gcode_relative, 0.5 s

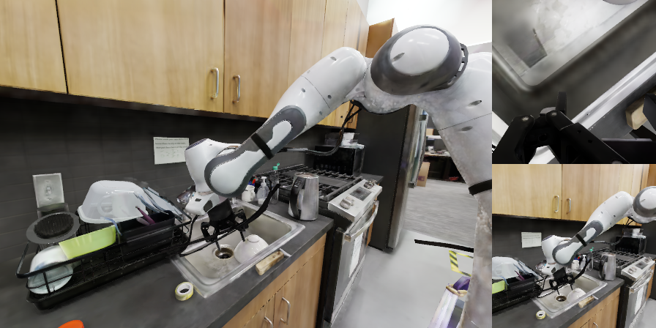R 528 245 197, -5 -31 -95, -42 -86 30, 78. Camera 60 539 558, 79 -58 -17, -59 -81 3

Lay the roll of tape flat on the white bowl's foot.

G91 G1 X-13.8 Y45.9 Z9.6 A4.5 B-1.8 C-11.4 S73.5
